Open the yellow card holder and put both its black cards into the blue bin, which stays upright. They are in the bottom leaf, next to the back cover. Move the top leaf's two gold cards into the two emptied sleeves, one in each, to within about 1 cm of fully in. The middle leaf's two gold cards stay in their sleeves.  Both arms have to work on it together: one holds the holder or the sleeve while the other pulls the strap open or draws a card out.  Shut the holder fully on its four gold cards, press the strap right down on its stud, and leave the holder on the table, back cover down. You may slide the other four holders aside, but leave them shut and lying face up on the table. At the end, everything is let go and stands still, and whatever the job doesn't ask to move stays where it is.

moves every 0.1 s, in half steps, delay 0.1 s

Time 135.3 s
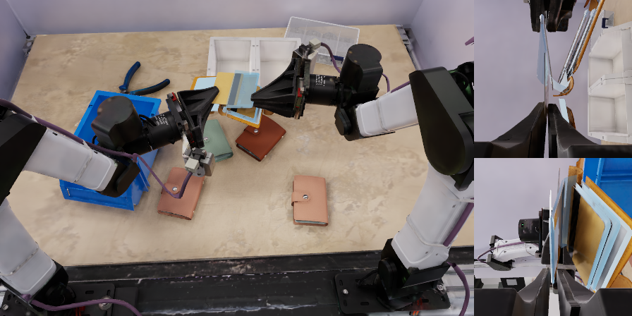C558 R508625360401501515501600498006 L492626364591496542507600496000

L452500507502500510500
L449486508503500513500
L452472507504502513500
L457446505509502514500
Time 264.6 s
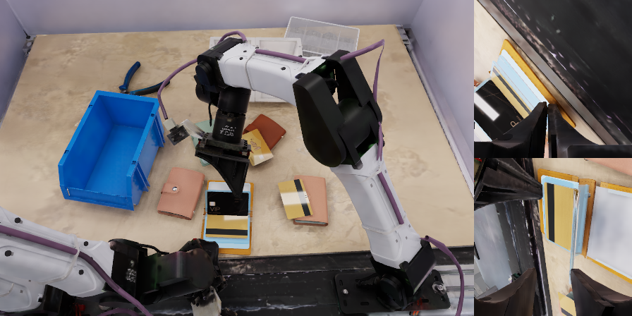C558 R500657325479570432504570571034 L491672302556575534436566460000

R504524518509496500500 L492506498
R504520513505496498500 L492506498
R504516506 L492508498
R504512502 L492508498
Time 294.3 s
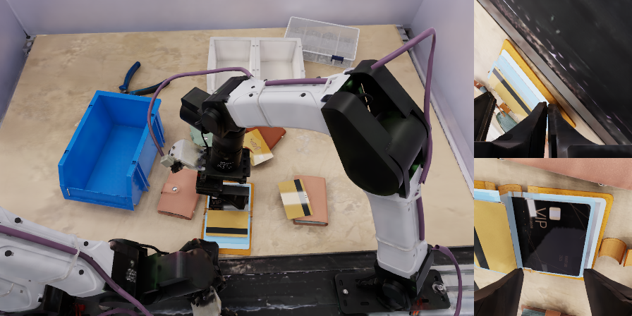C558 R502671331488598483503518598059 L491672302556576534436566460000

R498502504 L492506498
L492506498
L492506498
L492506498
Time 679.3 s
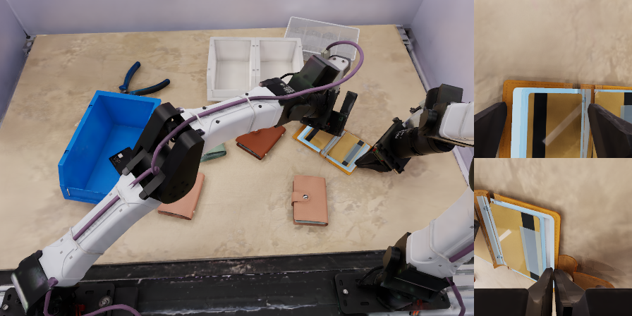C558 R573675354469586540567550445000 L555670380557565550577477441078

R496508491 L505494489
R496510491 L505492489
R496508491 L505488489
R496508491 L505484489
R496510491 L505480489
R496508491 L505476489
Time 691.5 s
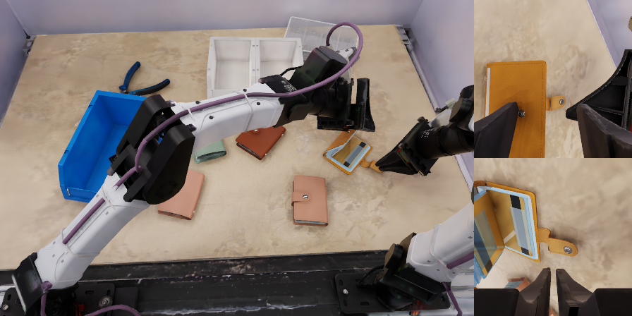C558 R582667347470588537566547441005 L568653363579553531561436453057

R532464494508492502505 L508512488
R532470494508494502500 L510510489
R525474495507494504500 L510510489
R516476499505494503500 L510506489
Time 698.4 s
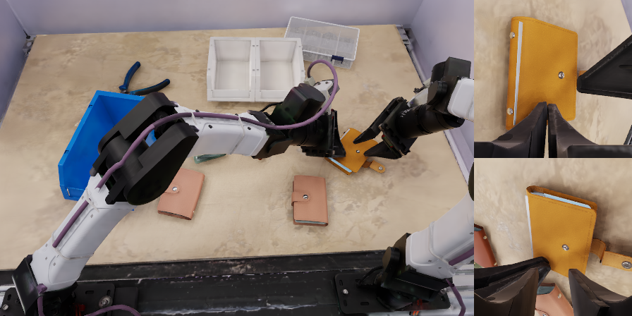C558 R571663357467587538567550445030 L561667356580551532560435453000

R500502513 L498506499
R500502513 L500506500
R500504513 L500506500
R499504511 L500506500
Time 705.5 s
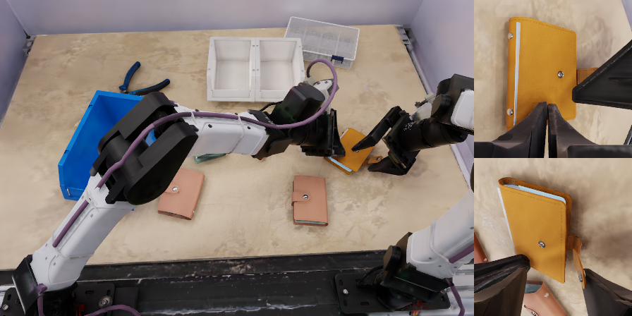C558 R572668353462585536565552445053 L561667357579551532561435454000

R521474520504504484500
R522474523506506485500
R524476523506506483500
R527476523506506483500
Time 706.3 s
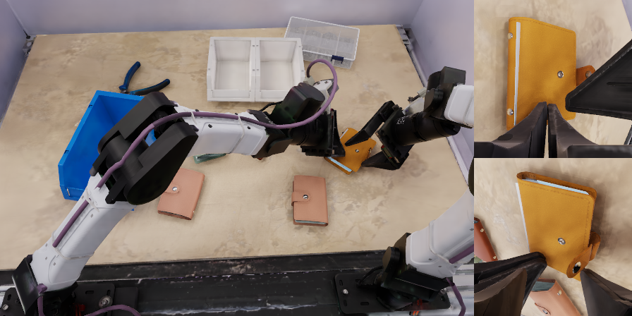C558 R568666355461585535564553444053 L561667357579551532561435454000

R538482517507504481500
R538482517507504481500
R537484516507504481500
R531490514506504483500
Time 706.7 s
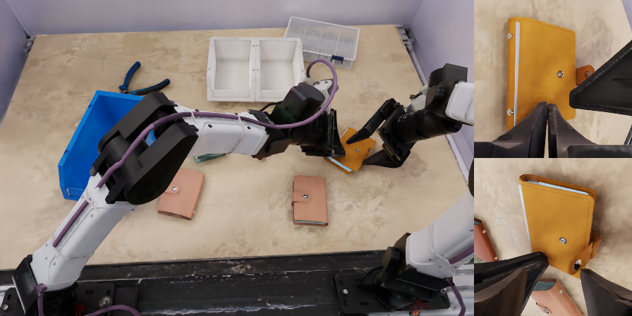C558 R569664356463586536565552444053 L561667357579551533561435454000

R525498508505502487500
R518504505502500492500
R507508499
R501506498
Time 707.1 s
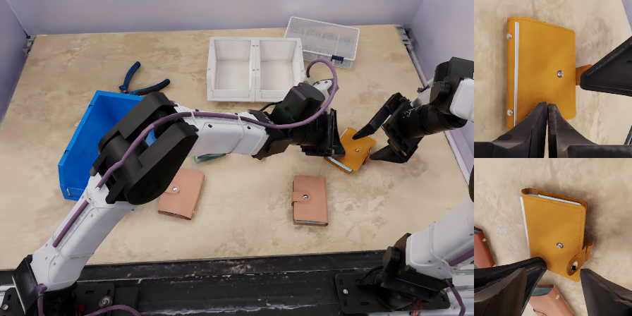C558 R573663357469587539568549445053 L561667357579551533561435454000

R496504498
R496504498
R496504498
R496504498
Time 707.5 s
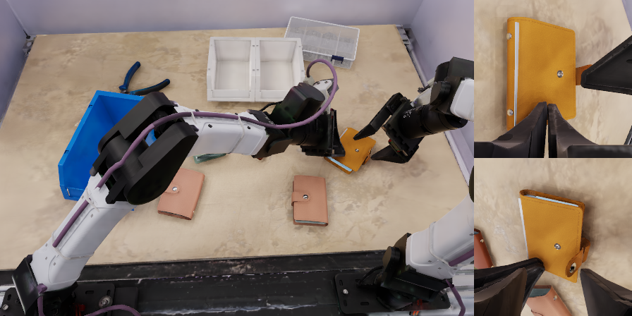C558 R573663357469587539568548445053 L561667357579551533561435454000

R496504498
R496504498
R496504498
R496504498
R496502498
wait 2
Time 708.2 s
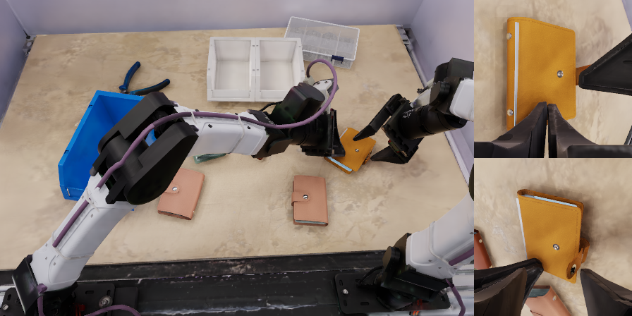C558 R573664357469587538568548445053 L561667357579551533561435454000

hold
R494498504
R489496508
R485496512
R483494516
R482496518
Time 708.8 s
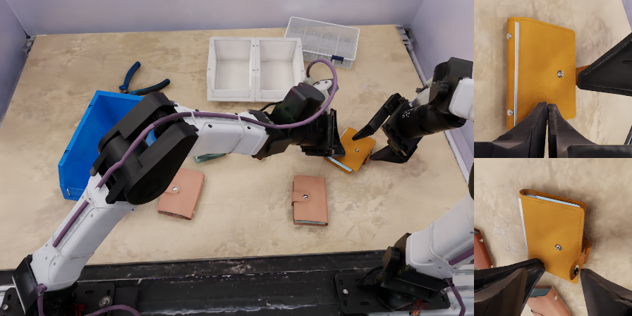C558 R573663358468587538569548446053 L561667357579551533561435454000

R483498516
R485500517
R484502519
R481504519
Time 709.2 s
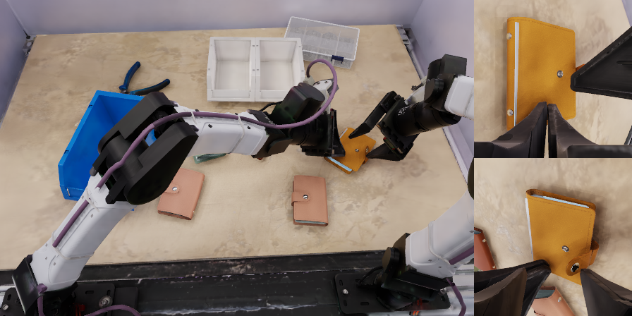C558 R571663359469587537569548446053 L561667357579551533561435454000

R481504519
R485504517
R488502514
R492500512
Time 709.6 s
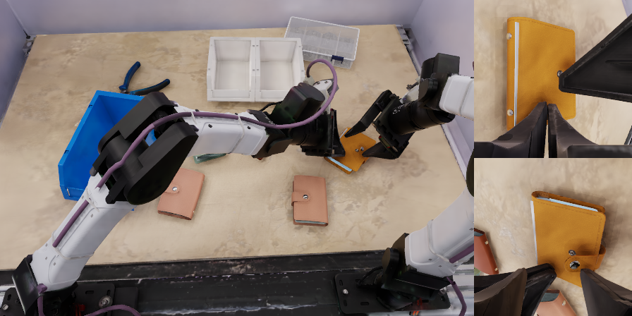C558 R569664360468587537569548446053 L561667357579551533561435454000

R495498509
R496498507
R497498505
R498500504
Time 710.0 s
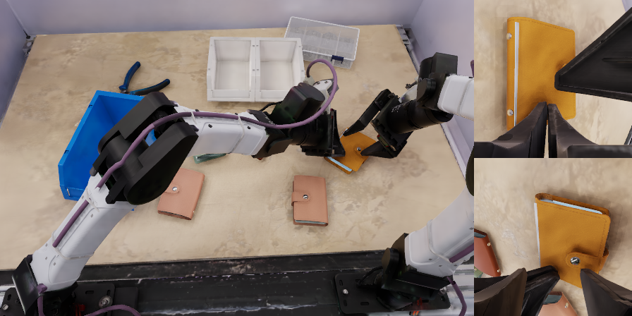C558 R569664361468587538568549446053 L561667357579551533561435454000

hold
hold
hold
hold
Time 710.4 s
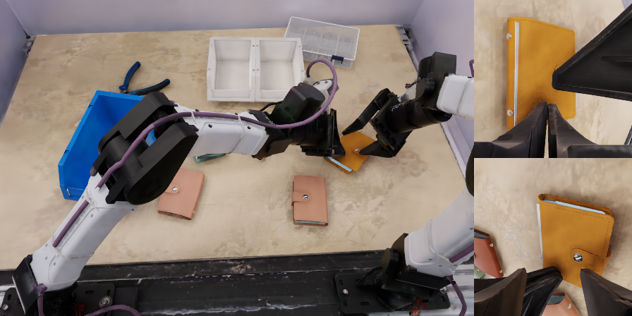C558 R568664361468587538568549445053 L561667357579551533561435454000

R500500504
R495500509
R494500512
R494500512
R497504510
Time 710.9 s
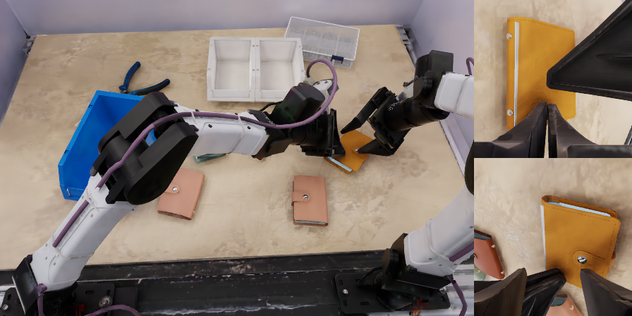C558 R567664363468587538568549445053 L561667357579551533561435454000

R501506507
R502510505
R503510504
R501510503
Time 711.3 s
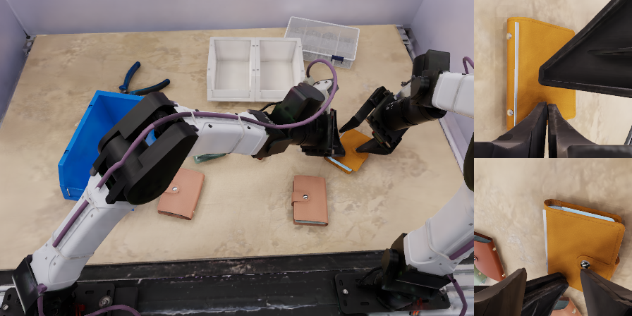C558 R567665364468587538568549445053 L561667357579551533561435454000

R501512498
R501512498
R500514496 L498504499
R500518491
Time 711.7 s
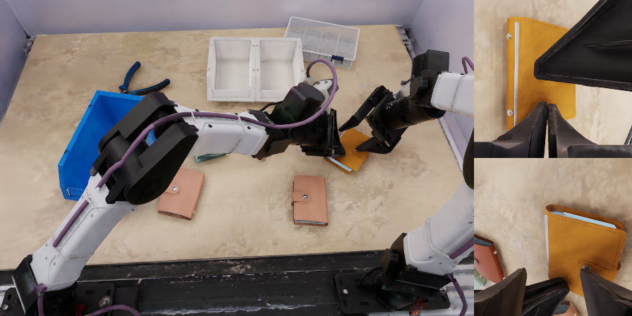C558 R567665365469586539568549446053 L561667357579551533561435454000

R500518491
R500520491 L498504499
R500524491 L498504499
R500526491 L499504497
R500528491 L499504497
R500528491 L499504497
R500528491 L498504499
R500528491 L498504499
R500528491 L498504499
R500528491 L498504499
R500528491 L498504499
R500528491 L498504499
R500528491 L498504499
R500528491 L498504499
R500532491 L498504499
R500532491 L498504499
R500532491 L498504499
R500532491 L499504497
R500548491 L499504497
R500552491 L499504497
R500554491 L498504499
R498554490 L498504499
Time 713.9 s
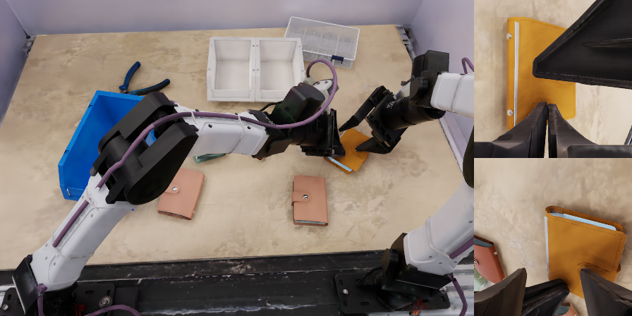C558 R567666365468586539567550445053 L561667357579551533561435454000

R498554490 L498504499
R498554490 L498504499
R498552490 L498504499
R498552490 L498504499
R498552490 L498504499
R498552490
R498552490 L498504499
R498550490 L499504497
R498550490 L499504497
R498550490 L499504497
R498550490 L498504499
R498552490 L497504501
R500500500500500500500 L498504499
L498504499
R501500498 L499504497
L498504499
L498504499
L498504499
L498504499
L498504499
L498504499
L499504497
L498504499
L499504497
R502494496 L498504499
R505486494499500497500 L498504499
R516474481 L498502499
R528462467498498495500 L498500499
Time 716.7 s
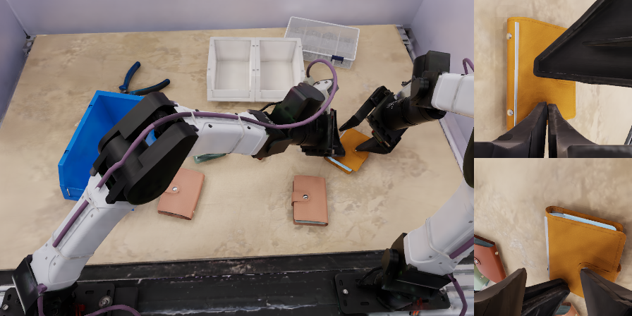C558 R567665365468586539567550445053 L561667357579551533561435454000

R542452454 L496492498
R548448450 L496486498
R537456458 L498482499
R523466464 L497468501
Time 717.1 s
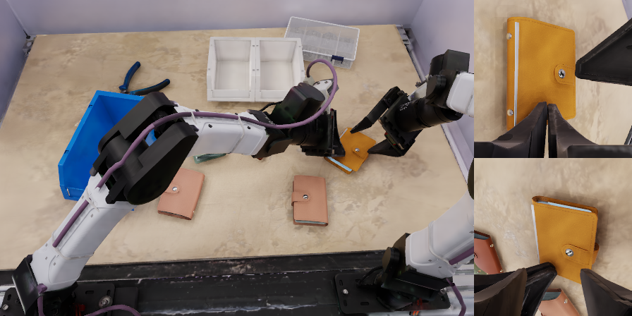C558 R573661360471587539567548443053 L561667357579551533561435454000

R510474471501492503500 L495458504
R506476479501494503500 L497452505
R503476486503496504500 L497446505
R497476492504496505500 L498438508
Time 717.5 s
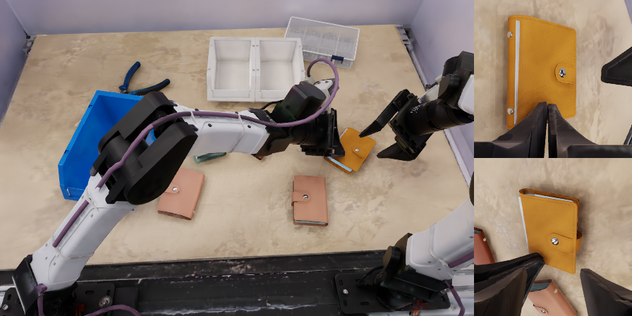C558 R576660357471588538567547443053 L560667357578553532562436455000

R496478494504496505500 L499434511
R496478495504496505500 L500428513505502494500
R497478496505496503500 L501422516506500492500
R496480498505496503500 L501418516506500492500
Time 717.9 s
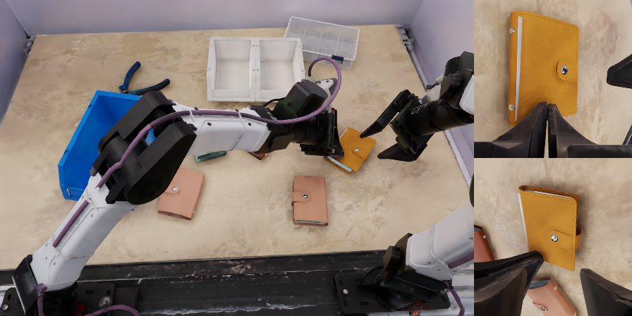C558 R575659356470588538567547443053 L560667356577556531564437456000

R498486499 L503418517507500490500
R498494499 L503418517508500488500
L506416519509500487500
L506416519510500485500
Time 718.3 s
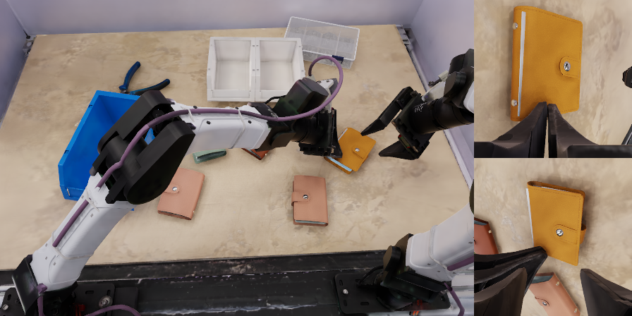C558 R575656356469587539568549445053 L559668356576558529565438456000

L508416520512500486500
L508416520512498486500
L510416521512498486500
L514416521513498484500
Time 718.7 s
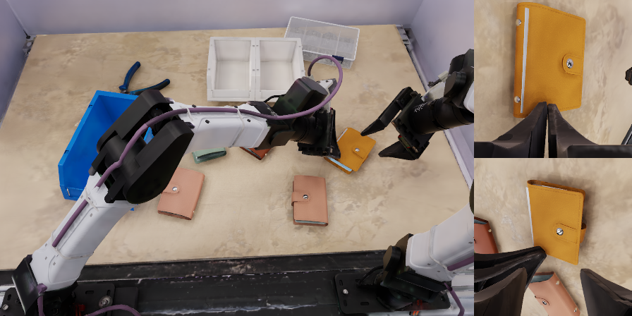C558 R575656355469587539568549446053 L558668356575560528566438457000

L519418519514500482500
L521432515511500483500
L520454510509500487500
L514480507507500490500
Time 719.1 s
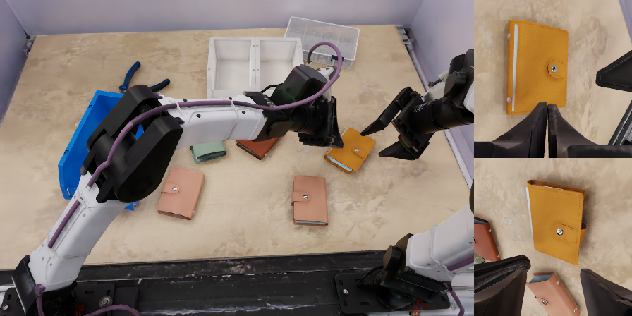C558 R575656355469587539568549446053 L558660357577557530564437456000

L508498502
L505506498
L502510496
L500514496
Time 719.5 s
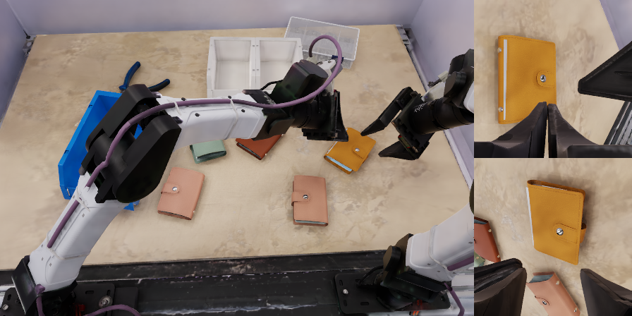C558 R575656355469587539568549446053 L560656359579551533561436453000

L498516495
L496516494
L496516495
L495516497
L496516495
L497514496
L497512496
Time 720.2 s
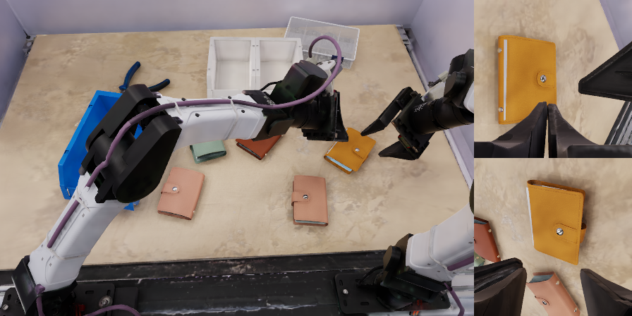C558 R575656355469587539568549446053 L560656359579551533561436453000

L498508499
L498508499
L500506500
L500506500
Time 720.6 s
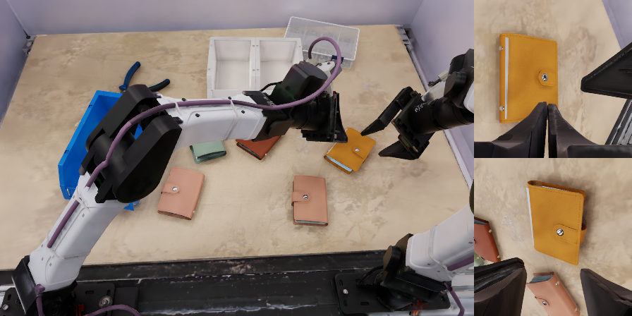C558 R575656356469586539568549446053 L560657359579552532561436453000

R506474496498500499511 L482472495497500501517
R513448493498500499511 L465438489497500501517
R517422489498500499518 L447408484499500502533
R518412478497500501511 L437372483501500498519
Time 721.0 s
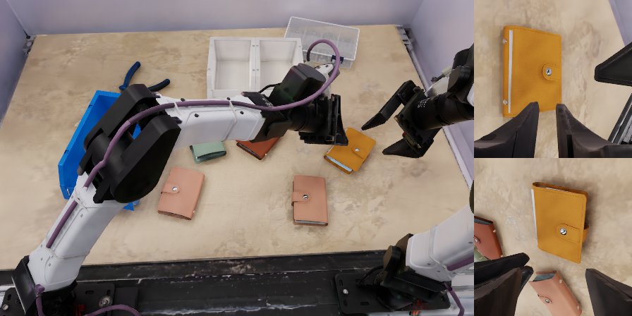C558 R577653357469586540568549445065 L557657357578554531563437454019

R510414467497498501513 L429368490505498498521
R501418462495496502507 L417394491507498504509
R494432463494494504505 L418436489504498509506
R490436466494494504500 L412470488503498517505
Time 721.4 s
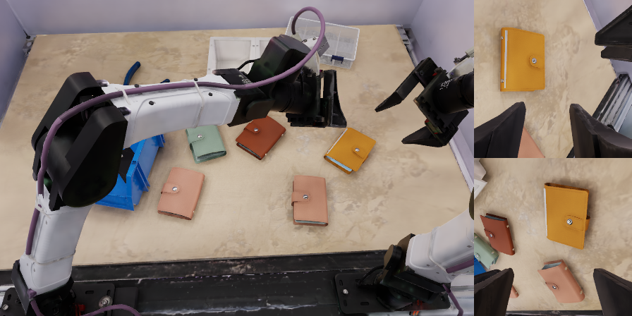C558 R580640357471586541568549445079 L548638356579551535562437453043

R490440466495496504500 L404486489503496520505
R490436468495496504500 L397484490507496522500
R490450470 L420480495508496515500
R488448471 L421472496509496514500
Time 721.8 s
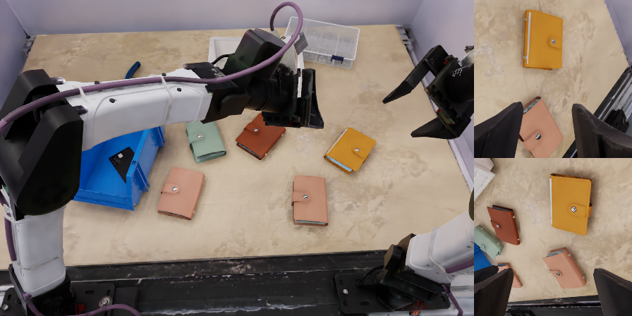C558 R581632355471587540568548445080 L535636354574557536567442454047

R488448471 L419474497509496514500
R488436471 L401484492508496520500
R489446477 L419484497507496517500
R489458474 L419480497508496515508
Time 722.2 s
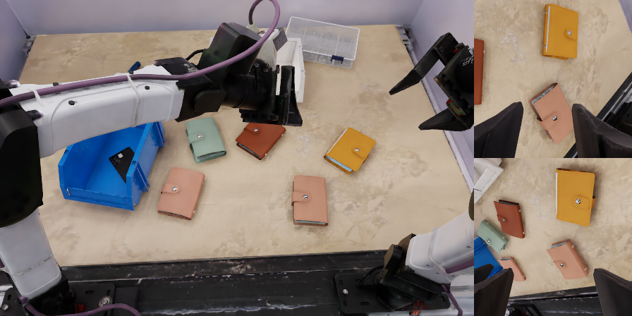C558 R581625354471587540568548445080 L524633353570559541571448453047

R487466473497496505500 L416482493507496517508
R488462476497496505500 L400490489506494519506
R488468480 L419488492505496516500
R487480482 L418486494507496517505
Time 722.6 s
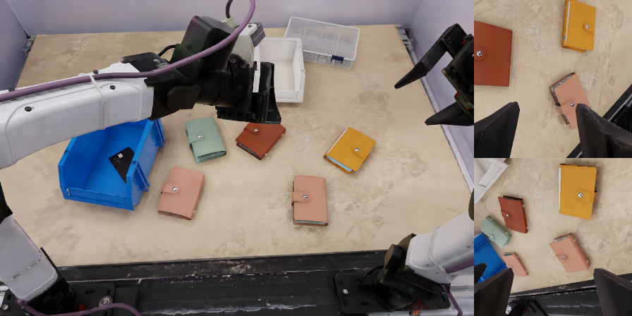C558 R581621353471587540568548445080 L514630353566561544575453453055

R489492483497498505500 L417488491506496519500
R490494484497498505500 L401494487505496521500
R491494486 L418494489504496518500
R491494486 L417490491504496518500
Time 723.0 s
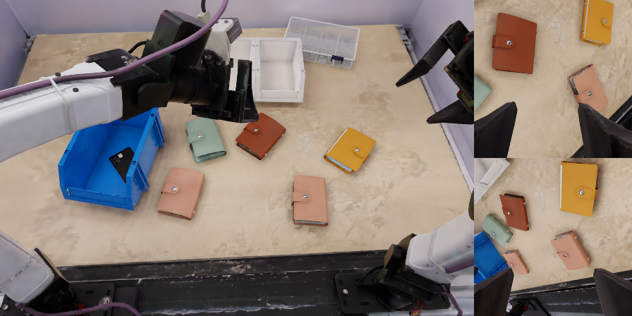C558 R581619352471587539568548444080 L501627352560563549579460453060

R492494489 L416492488504496518500
R493494492 L400498485504496522500
R496494495 L417500487502496519500
R497494496 L419494488504496518508
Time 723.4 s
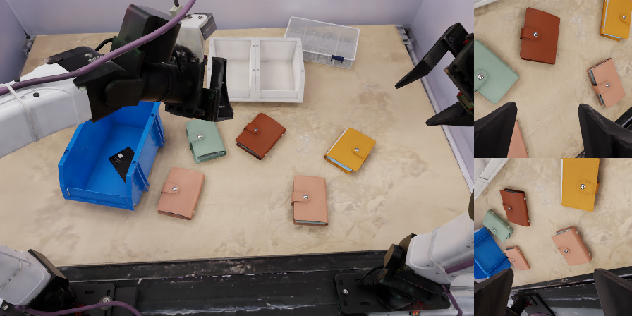C558 R580618351469587538567549444080 L490624352555564553582467454060

R498496499 L417496487503496520508
L400500485502496521506
L419498488502496519500
L420498486502498519505
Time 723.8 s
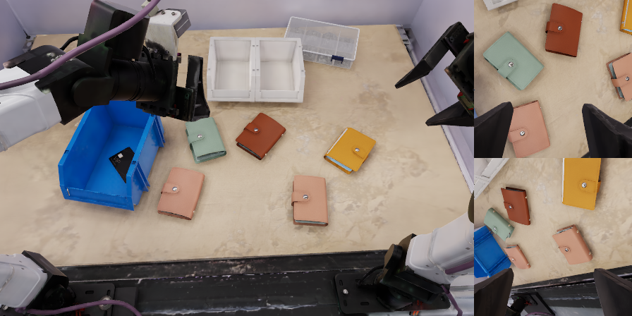C558 R579618350469587539568549445080 L478621352550565558586474456067

L419500483501498521505
L404502482500496522500
L421502482500498518500
L422500480500500518500
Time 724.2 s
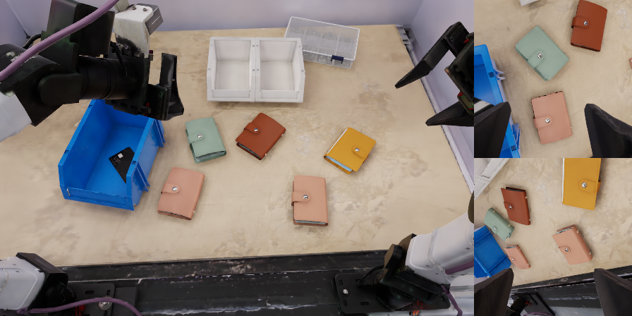C558 R579618350469587539568549445080 L468619351544565562588481457072

L421504480499500520500
L412504479499498520500
L430504480499500515500
L442504477497502514508
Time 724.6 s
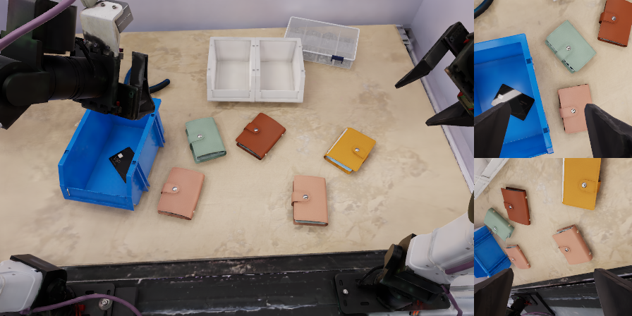C558 R579618350469587539568549445080 L453616351535565567592490461072

L455506479496504512508
L455508482495504511506
L462508483495504509500
L469508482494504508500
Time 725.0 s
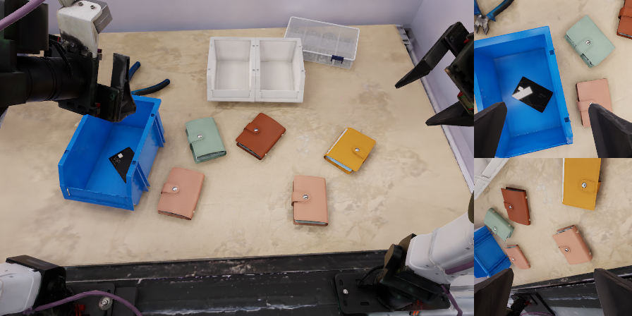C558 R579618350469587539568549445080 L445615350531565569593496463080

L478508482493506505500
L481510484493504505500
L482506486494504504500
L482504486496504503500
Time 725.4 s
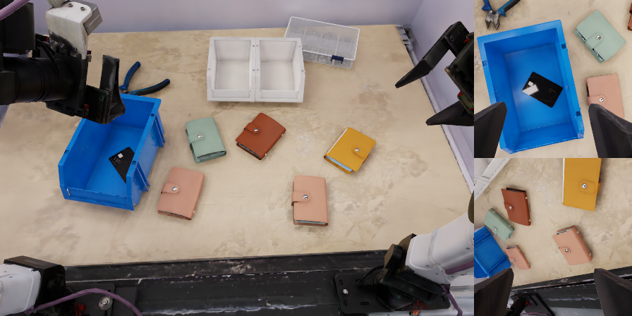C558 R579618351469587539568549445080 L441615350529566569593499463080

L482502486496504503500
L487504486495504502500
L496508487493504501500
L500508487493504501500
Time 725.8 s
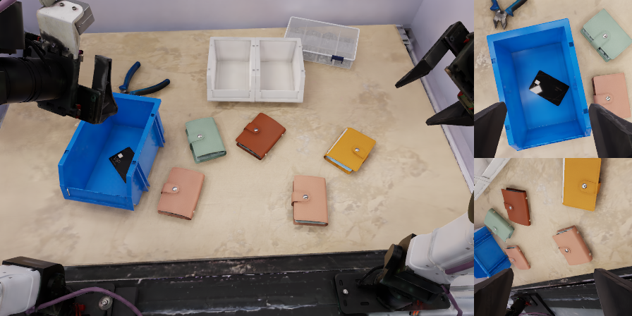C558 R579618351469587539568549445080 L439614349527566570593501463080

L502508487494504499500
L504508488494504499500
L504508488494504499500
L503506490494502499500
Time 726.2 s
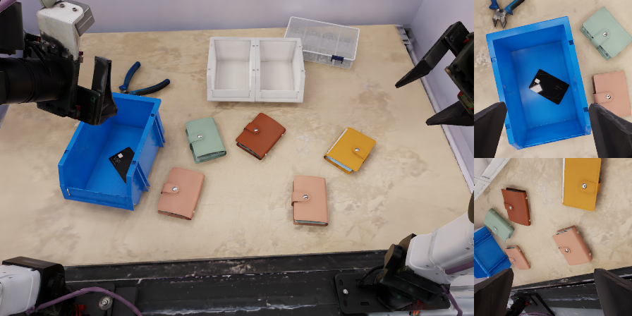C558 R579618351469587539568549445080 L439614349528566569593501462080

L501504494
L500502496
hold
hold
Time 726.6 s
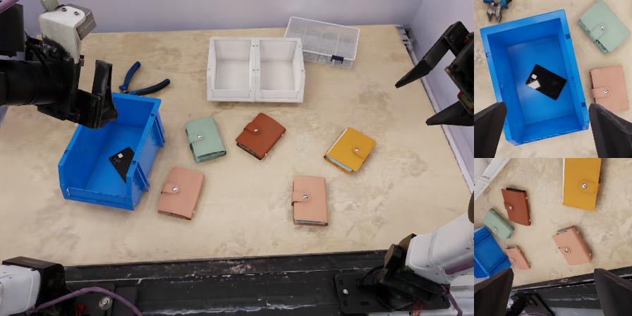C558 R579618351469587539568549445080 L439615347529568567592499461080

L500496504
L500496504
L500496504
L500496504
L500496504
L500496504
L500496504
L500496504
L501496503
L501496503
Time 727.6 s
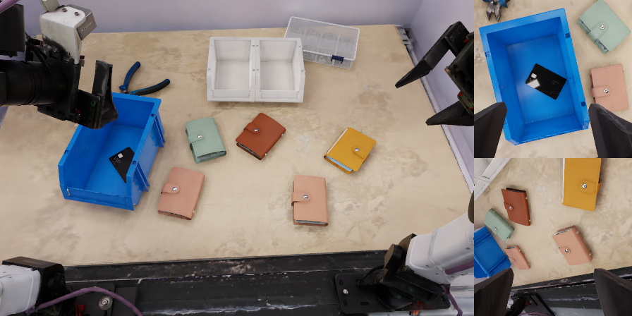C558 R579618351469587539568549445080 L439616347529569567592499461080

L499496502
hold
hold
hold
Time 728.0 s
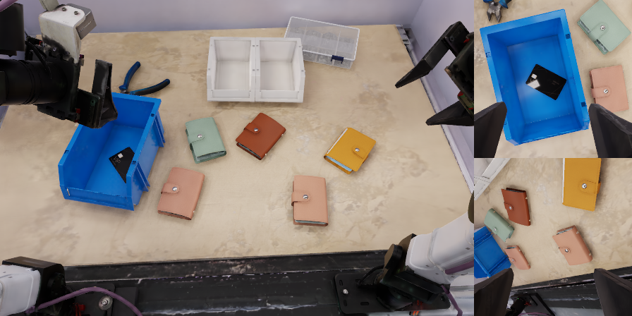C558 R579618351469587539568549445080 L439615348529568567592499461080

hold
hold
hold
hold
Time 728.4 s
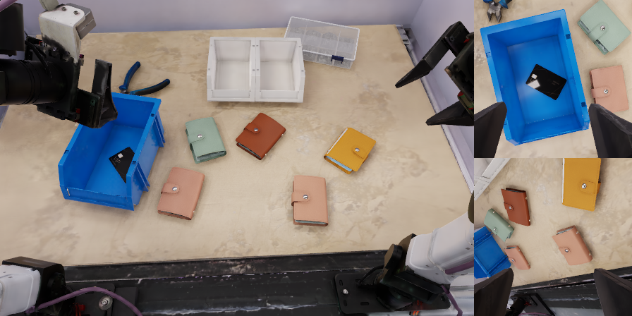C558 R579618351469587539568549445080 L439615348529568567592499462080

hold
hold
hold
hold
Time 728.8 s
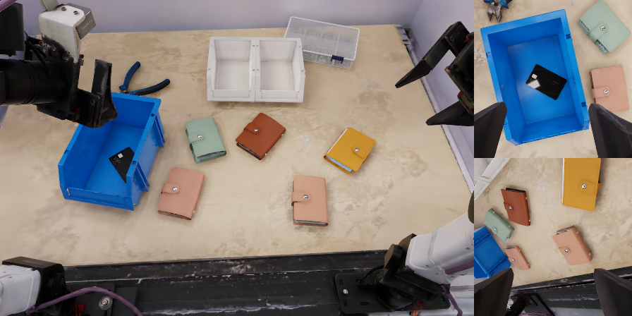C558 R579618351469587539568549445080 L439615348528568567592499462080

done
